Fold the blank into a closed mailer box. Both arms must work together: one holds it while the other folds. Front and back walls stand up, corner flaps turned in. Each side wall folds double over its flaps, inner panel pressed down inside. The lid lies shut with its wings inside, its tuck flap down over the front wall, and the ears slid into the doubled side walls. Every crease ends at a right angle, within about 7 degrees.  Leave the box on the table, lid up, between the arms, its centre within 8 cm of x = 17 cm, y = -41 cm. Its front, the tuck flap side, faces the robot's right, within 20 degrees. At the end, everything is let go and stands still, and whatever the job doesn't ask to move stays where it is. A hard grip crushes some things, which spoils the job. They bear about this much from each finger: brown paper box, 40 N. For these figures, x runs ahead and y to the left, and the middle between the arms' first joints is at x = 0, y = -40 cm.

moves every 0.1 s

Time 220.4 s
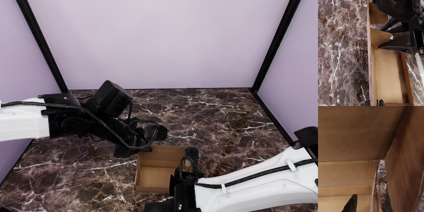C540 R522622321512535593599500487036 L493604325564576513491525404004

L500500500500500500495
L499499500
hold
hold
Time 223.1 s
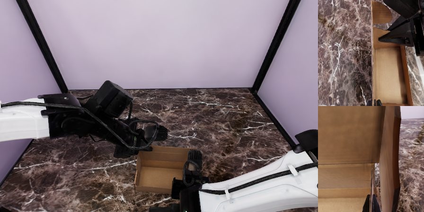C540 R523622320509530595599506489003 L493604325564576513491525404001

R500502501500501501506
hold
hold
hold
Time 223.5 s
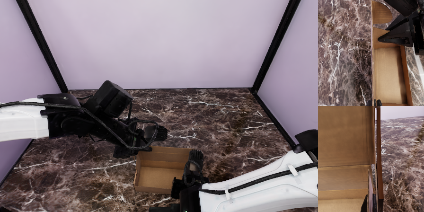C540 R523623320509530595599508488005 L493604325564576513490524404001

R500501500500499498523
R500501500500499498523
R500500500500499498515
hold
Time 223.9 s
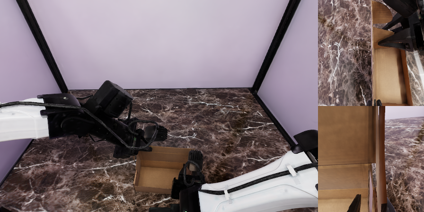C540 R523623320509530595599506488027 L493604325564576513490524404001

hold
hold
hold
hold
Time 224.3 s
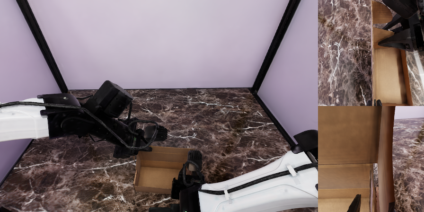C540 R523623320509530595599505489027 L493604325564576513490524404001

hold
hold
hold
hold
hold
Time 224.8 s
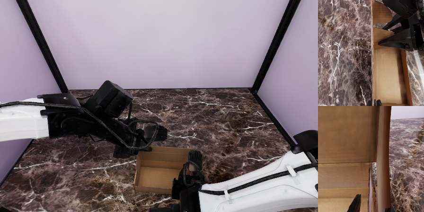C540 R523623320509530595599505489027 L493604325564576513490524404001

R499496490500500501511 L501500500501500499509
R498493481500500501511 L501500500500500499509
R498490472500498501507 L501500501501500499523
R496489466500496500500 L500500501500499500517
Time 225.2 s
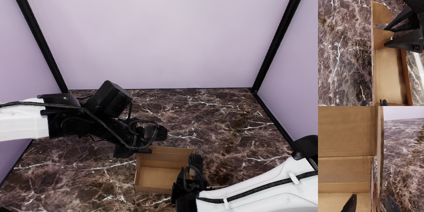C540 R522621315507529595599506491038 L493604325564576513491525404019

R502490467500494498500 L493492497498500500512
R505491471500492497500 L485485493495500500500
R493488475494491493495 L478477492495500500500
R482483477488491490495 L474471491495500500500
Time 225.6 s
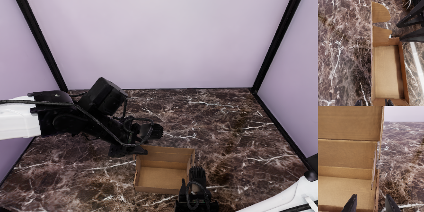C540 R521620307500529596600501500035 L490601324564576513492523403025

R481482484488494492492 L481475493496501500500
R473490483485494491492 L491480500490502500495
R471504480483493488492 L499485507484503500495
R470511479483492487492 L502490511481504501500
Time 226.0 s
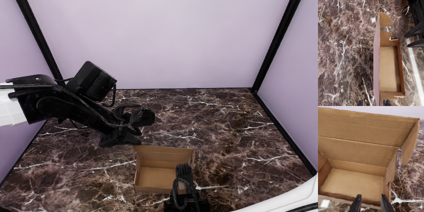C540 R512615303496538592600496506025 L487592327565575510494519402021

R478513482488485469492 L506501518476505501492
R490515487493477451492 L507510520471507501495
R496511490497470438492 L505510512464493501492
R498507492498466432492 L502508500459479502495
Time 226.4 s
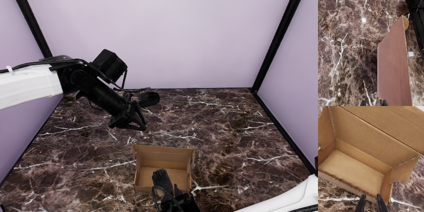C540 R509618301495544590587458525013 L489595337564577496498496400012

R497504493499464429494 L499503485455467503495
R497504493499462428500 L501495485453460503500
R488517492494468443495 L502494489453457504500
R479530491488475458495 L502494491454456504500
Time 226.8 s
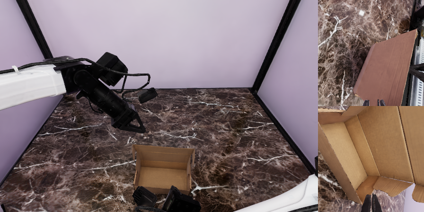C540 R509619301496546588535418545002 L488596335564576491534461414008

R478532491486484474500 L502494492463465504500
R477538496482487481500 L502495493462463504500
R480540502479488484500 L502495493460461504500
R483534507483492490500 L510507498461470504495
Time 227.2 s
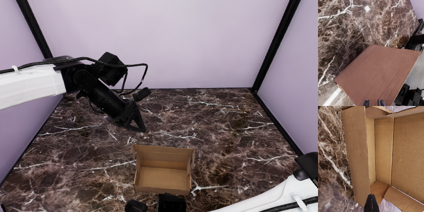C540 R505628301497558582510419558000 L488596334564576490562441448006

R486530508488494495500 L517519503464482502495
R489524503492496498500 L519525506470492501500
R492519499494497499500 L519534501472497501500
R493514496494498500500 L515530496474499500500
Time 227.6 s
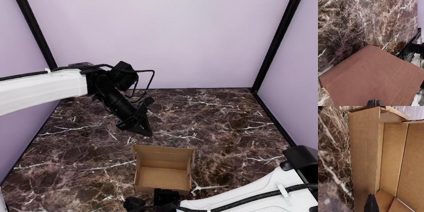C540 R503633304496561579505421561000 L493605335563574478568433471000

R495512495495499500500 L514521494478500498500
R496511494495499501500 L513514494481501497500
R497510494495500501500 L512511493483501497500
R497510495495500501500 L510509493484501497500
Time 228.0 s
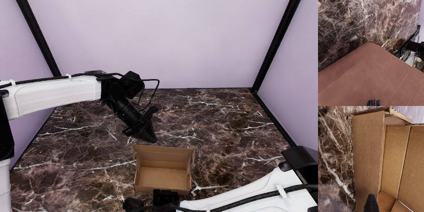C540 R502633304495562578505422562000 L496611334563570467568429480000

R498509496496500500500 L509507492485500498500
R498506497497500500500 L509506493486500498500
R499503498 L508505493487500498500
L509505493487501498500
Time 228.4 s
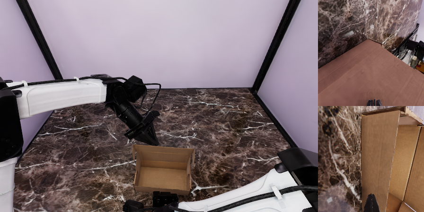C540 R502636303496565576504424565000 L498613333564567462568428486000

R499498500 L509505493487501498500
R499498500 L508505493488501498500
R499497501 L506503493489501499500
R499497501 L504500494491501499500
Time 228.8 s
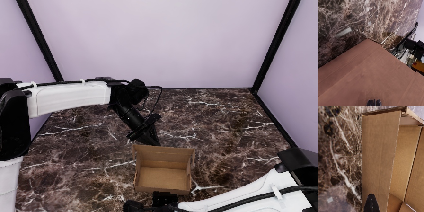C540 R502636303496565576504424565000 L499615333564565459567427490000

R499498501 L503498495492500499500
R499498500 L502499495493500499500
R499498500 L502499495493500500500
R499498500 L502499494493501500500
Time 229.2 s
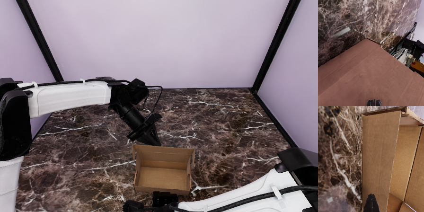C540 R502636303496565576504424565000 L499615332565563458567426491000

R499498501 L501500495494501500500
R499498501 L501501496495501500500
R499498501 L499500497497500500500
R499498500 L500499498
